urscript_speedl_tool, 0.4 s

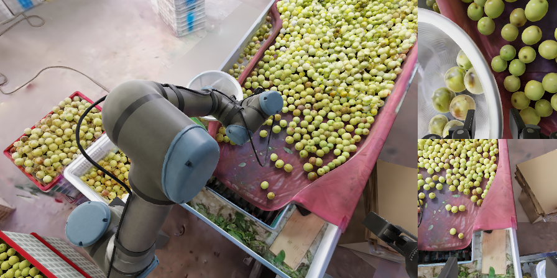R 341 471 24, 27 88 38, 80 1 -60, 88. L 97 878 527, -29 87 40, 53 49 -69, 39. Camera 1049, 0 91 42, 100 0 0

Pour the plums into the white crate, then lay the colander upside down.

speedl(in_tool([0.000, 0.000, 0.000, 0.00, 0.00, 0.00]), a=5) # right
rq_move(0) # right
speedl(in_tool([-0.001, -0.001, 0.026, 0.01, 0.00, 0.01]), a=5) # left
rq_move(255) # left
